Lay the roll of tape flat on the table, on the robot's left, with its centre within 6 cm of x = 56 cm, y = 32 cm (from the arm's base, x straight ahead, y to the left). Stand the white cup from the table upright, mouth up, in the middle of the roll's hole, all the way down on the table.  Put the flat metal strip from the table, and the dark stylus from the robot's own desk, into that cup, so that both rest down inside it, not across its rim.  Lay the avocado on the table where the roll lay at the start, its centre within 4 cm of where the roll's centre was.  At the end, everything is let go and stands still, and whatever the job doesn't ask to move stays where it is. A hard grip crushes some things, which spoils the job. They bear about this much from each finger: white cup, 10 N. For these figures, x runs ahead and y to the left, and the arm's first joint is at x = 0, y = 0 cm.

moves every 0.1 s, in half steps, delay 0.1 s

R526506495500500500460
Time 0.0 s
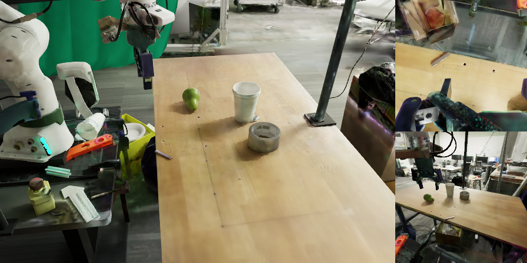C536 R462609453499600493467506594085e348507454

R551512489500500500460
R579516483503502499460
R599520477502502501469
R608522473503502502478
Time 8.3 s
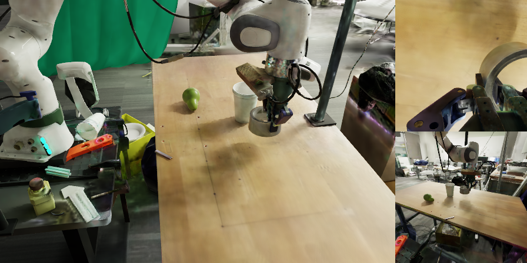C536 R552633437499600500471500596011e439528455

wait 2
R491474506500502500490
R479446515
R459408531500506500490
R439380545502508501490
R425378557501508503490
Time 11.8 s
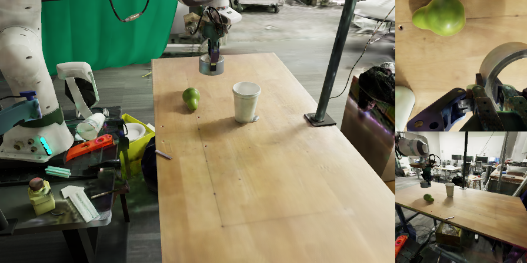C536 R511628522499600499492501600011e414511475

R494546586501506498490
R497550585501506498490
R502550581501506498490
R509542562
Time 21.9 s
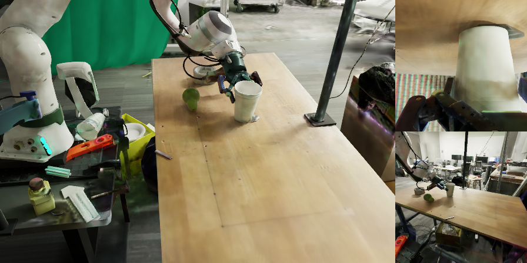C536 R539637479524549416596502528079e433535497

R489390498
R483412497
R479442496
R475476494
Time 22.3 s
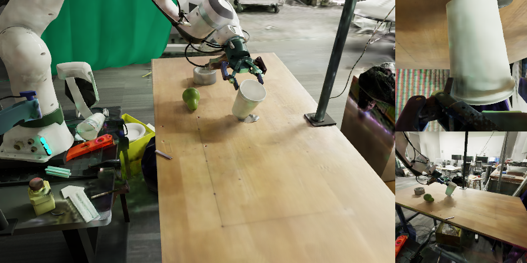C536 R541624480525550417596498528079e430530494

R475494494
R479500496
R483496497
R489492498
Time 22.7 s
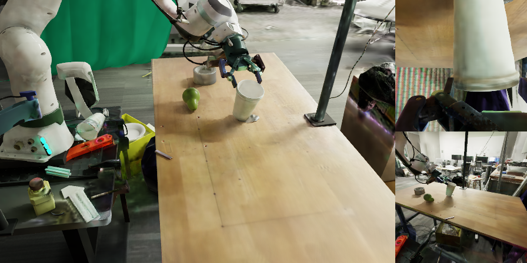C536 R539623480525550417596499529079e429528493

R493494496
R496496495
hold
hold
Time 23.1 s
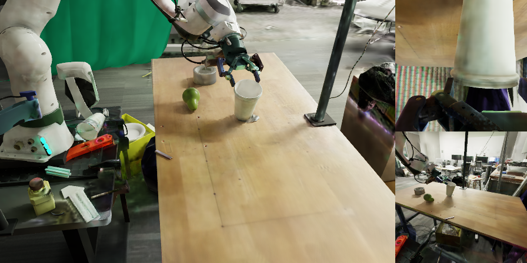C536 R538622479524550417596500528079e428527493

R505500503
R504500505
R504500505
R504500505
R505500503
R505500503
R505500503
R505500503
R495494527500490500500
R485488552497480498500
R474482573495472497500
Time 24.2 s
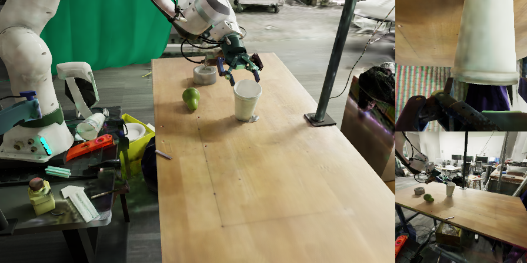C536 R538621480526549417595500530079e427527493

R460480584495466497500
R454480582496464495500
R453480579496464495500
R453480577499466494500
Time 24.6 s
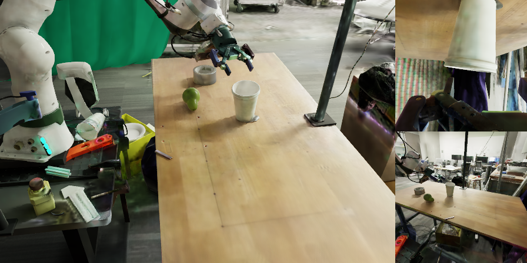C536 R534617496541544421588502547079e420523495

R454482575500466493500
R454484575500466493500
R456486576500464493500
R456488576500464493500
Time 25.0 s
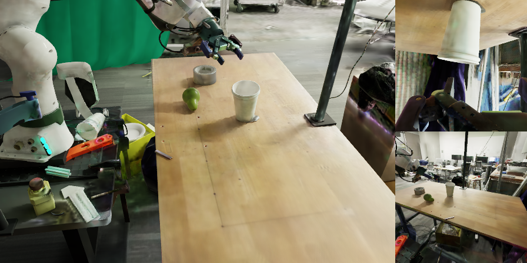C536 R528613509555541427579503562079e414519495

R454488578501464494500
R454490578501466494500
R454492578501466494500
R456496579501464494500
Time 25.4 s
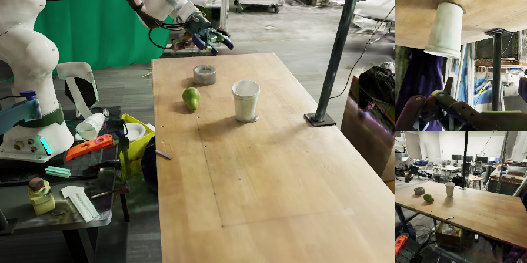C536 R522609522568538437567504575079e409516494

R455500580501464494500
R455508580500464496500
R455512580500464496500
R467514553502476497500
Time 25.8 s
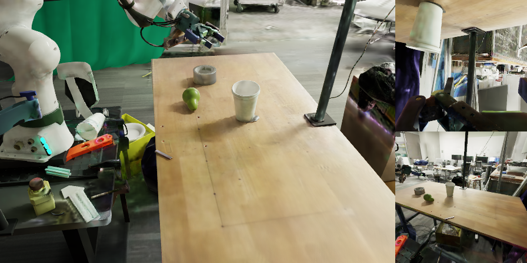C536 R517608536579534449552506585079e405514494

R472520546502478497500
R475522544502478497500
R477526545504478498500
R480524532504484498500
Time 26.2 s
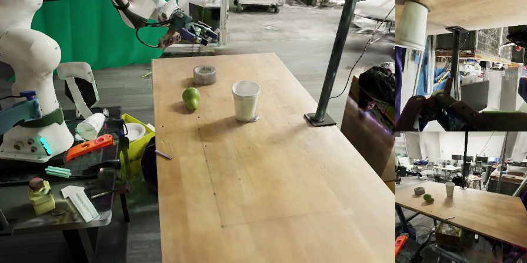C536 R513609544585532458543507590079e403514495

R483526527506486499500
R488530523506486499500
R489532521506486499500
R488532519506488499500
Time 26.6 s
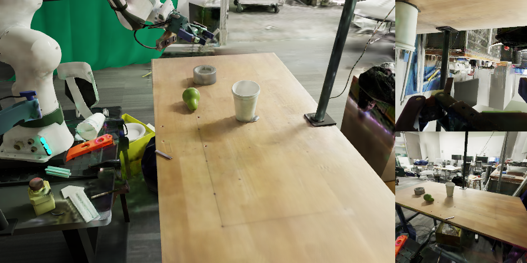C536 R511610547587531462538508592079e403514496

R490532517506490499500
R490532517506490499500
R491532518506492499500
R491534518504492500500
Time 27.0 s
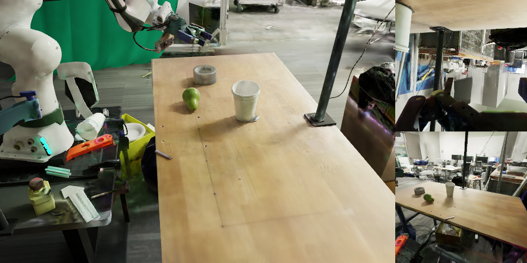C536 R510612550589530466533508594079e402514496

R493530515504494500500
R495526511504494500500
R499524506506496499500
R500522504507496500500
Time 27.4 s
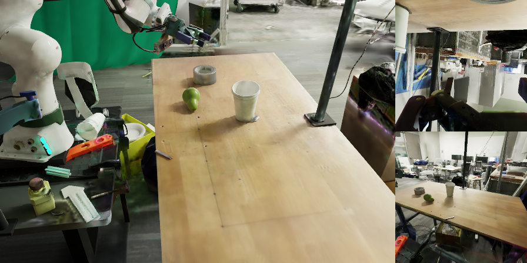C536 R509613551590530467532509594079e402514497

R498522503507498500500
R498522503507498500500
R499518502
R500512500
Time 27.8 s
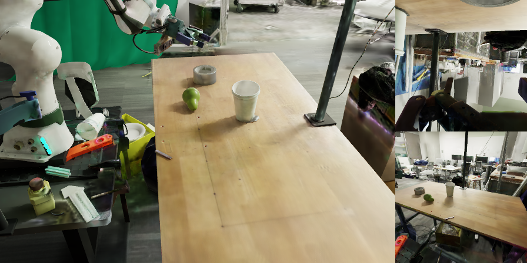C536 R509615552590530469531507595079e403515497

R501506498
hold
hold
hold
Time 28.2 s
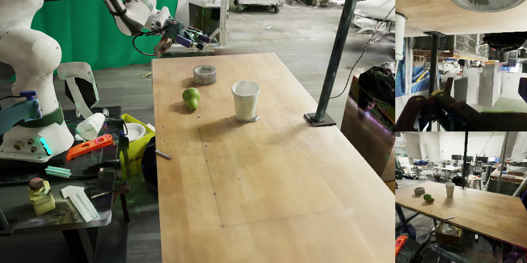C536 R509616552590531469531506595079e403515498

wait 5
R509502477502510501506
R519508453506522501506
R529514431510534504505
R532518418511542502500
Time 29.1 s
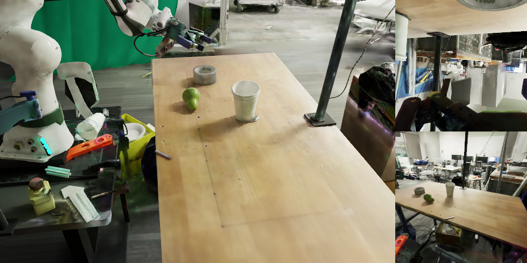C536 R511617548589531466534504594085e404515497

R533520419511546502500
R534522422511546502500
R533524424509548501500
R533524424510548499500
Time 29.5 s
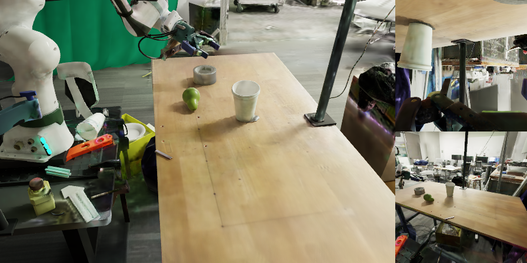C536 R516619535580536452552499586085e407516496

R533524424510550499500
R530524425509550501500
R530524425509550501500
R529524426509548501500
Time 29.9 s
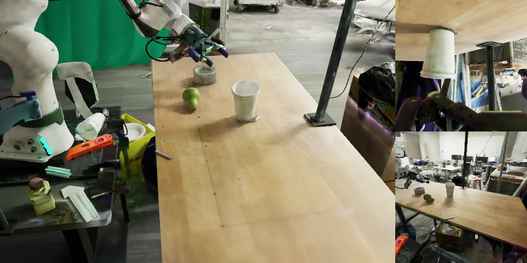C536 R522622522568540438569494572085e412519497

R529524426508548502500
R529524426508548502500
R518518452503536502500
R516518458503534502500
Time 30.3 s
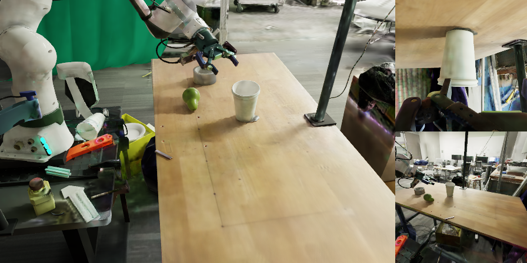C536 R527624509554545428582491556085e417522497

R510518464503534502500
R508518465502534504500
R505514477502526504500
R503514480501522503500
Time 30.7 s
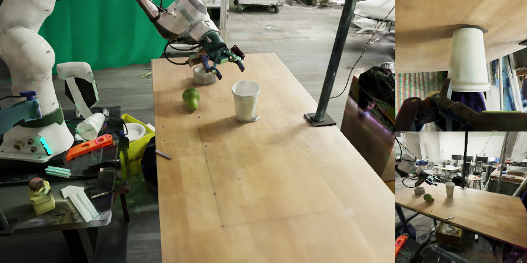C536 R530626502544547424589489545085e421525497

R501514484500520504500
R498512485500520504500
R498512485500520504500
R498510487501520506500
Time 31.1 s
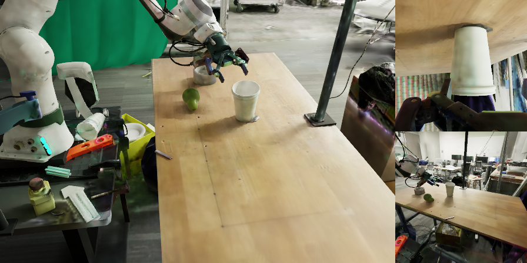C536 R532627498539548422592488538085e424526497

R497510489501518506500
R497510489501518506500
R494510491499516506500
R492510498499514506500
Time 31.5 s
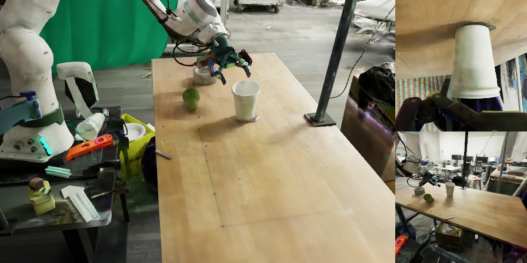C536 R534628495535550421593487534085e425527497

R489508503498512508500
R489508507498510508500
R489506507496508507500
R487506506496508507500
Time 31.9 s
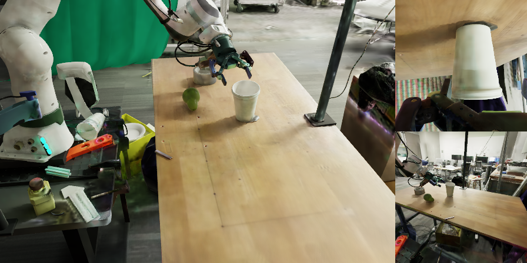C536 R534628495533550420594487531085e426528497

R490506508496504507500
R492504509
R496502507
R498498503
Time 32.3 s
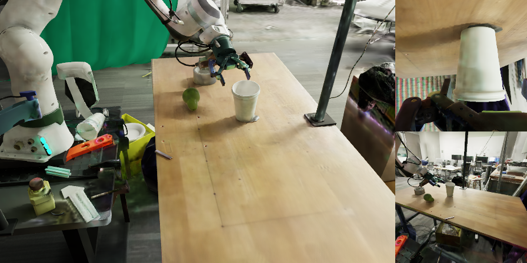C536 R533629495530549418595490529085e427530498

hold
hold
hold
hold
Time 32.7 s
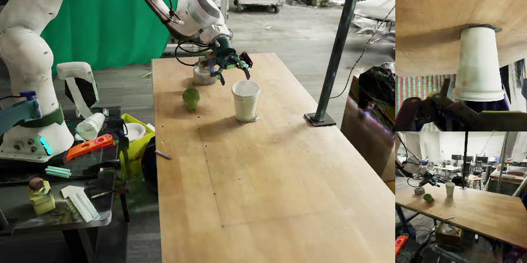C536 R533629496530549418595490529085e427530498

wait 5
R505510480
R512522461
R519534443
R523544436
R522540453
R522536460502494497500
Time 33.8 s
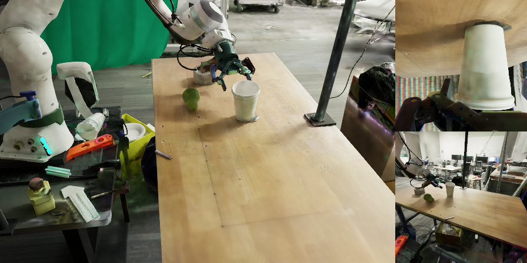C536 R534633487527550417596492526085e429531497

R522532469502494497500
R520528475502494497500
R519526477500494496500
R520524479500494496500
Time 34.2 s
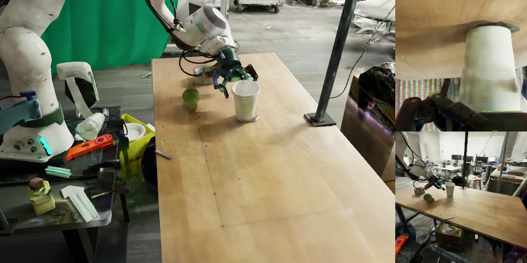C536 R535635483526550417596492526085e430532496

R519524481500494496500
R518522483501492494500
R517520484501492494500
R516520486501494494500
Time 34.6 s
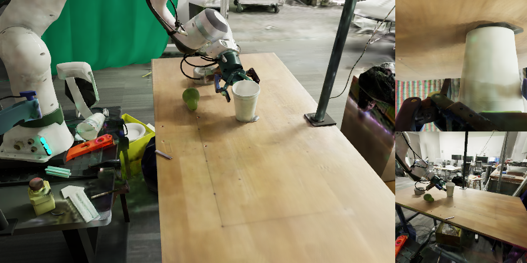C536 R537637480526550417596492526085e432532495

R514520485501494494500
R515520488501494494500
R512518491501494494500
R512516496501494494500
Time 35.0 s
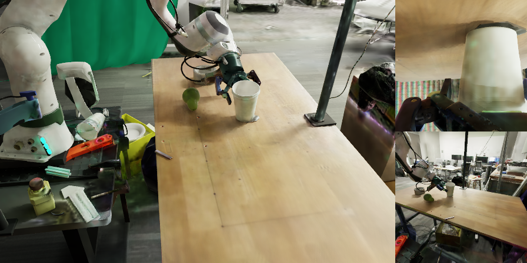C536 R538638478527550418596493527085e432533495

R509514496501496494500
R509514496501496494500
R509514496501496494500
R509514496501496494500
R508512498501496494500
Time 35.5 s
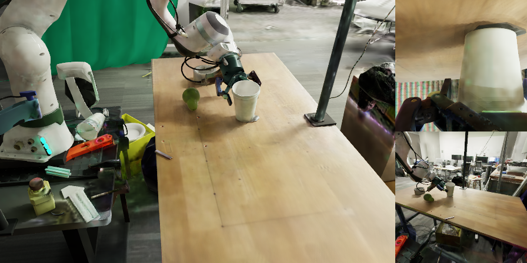C536 R538639478528550418596492527085e432533495

R506508499
hold
hold
R499496502
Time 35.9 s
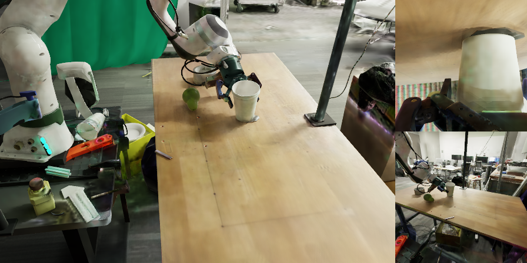C536 R539640477530550418595490528085e433533495

R499496502
R499496502
R499496502
R499496502
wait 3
R500496500500500500494
R501496498500500500494
R501498498499500502495
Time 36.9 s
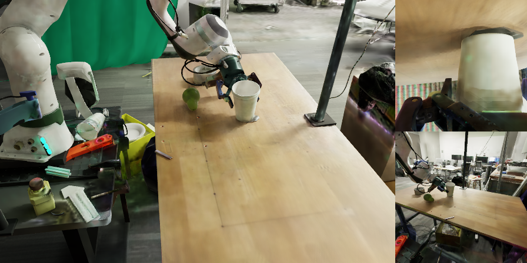C536 R539640477530550419595489528079e433533494

hold
R500482496
R500466493
R498448492
R495438490499500506500
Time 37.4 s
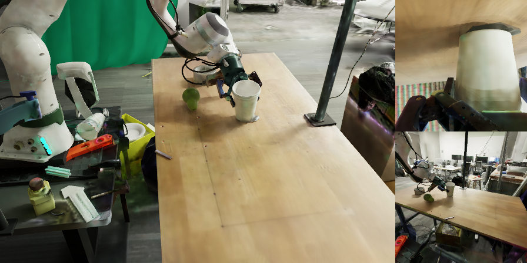C536 R540637477530550419595488528079e432531494

R488410488494500517500
R485388491489500529500
R484410492491502525500
R482446498496502518500
